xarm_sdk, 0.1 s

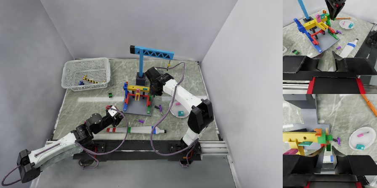R 322 -109 152, 44 -2 -90, -11 -99 -3, 27. L 170 95 158, 64 -74 -22, -76 -65 1, 25. Camera -150 -2 952, 50 -2 -86, 0 -100 2
right.set_servo_cartesian([321.6, -109.3, 151.8, -178.1, -26.2, -7.0])
right.set_gripper_position(262)
left.set_servo_cartesian([170.3, 94.6, 157.7, 178.1, -77.2, -47.4])
left.set_gripper_position(240)

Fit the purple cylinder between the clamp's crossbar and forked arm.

right.set_servo_cartesian([322.3, -109.3, 151.9, -177.9, -26.4, -7.1])
right.set_gripper_position(263)
left.set_gripper_position(235)
